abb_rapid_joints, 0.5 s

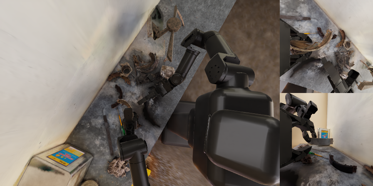R joints -16 -61 80 -114 -128 -27 34, 351 -109 181, 76 65 -6, -2 -8 -100, 65. L joints -58 31 -75 -110 44 67 -16, 396 -32 163, 10 -47 -88, -98 -19 -1, 32. Camera 330 -41 1087, 2 -16 -99, -99 -12 0
T_ROB_R: MoveAbsJ [-15.6,-61.2,80.2,-114.4,-128.5,-26.9,33.9], vmax, fine, tool0;
T_ROB_R: g_MoveTo 65.4;
T_ROB_L: MoveAbsJ [-58.1,31.4,-74.7,-110.0,44.3,66.5,-15.9], vmax, fine, tool0;
T_ROB_L: g_MoveTo 32.5;

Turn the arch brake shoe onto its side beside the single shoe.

T_ROB_R: MoveAbsJ [-17.8,-77.5,76.6,-116.1,-124.8,-13.6,29.4], vmax, fine, tool0;
T_ROB_R: g_MoveTo 66.5;
T_ROB_L: MoveAbsJ [-60.1,24.3,-87.1,-101.2,34.3,54.7,-24.7], vmax, fine, tool0;
T_ROB_L: g_MoveTo 0.0;
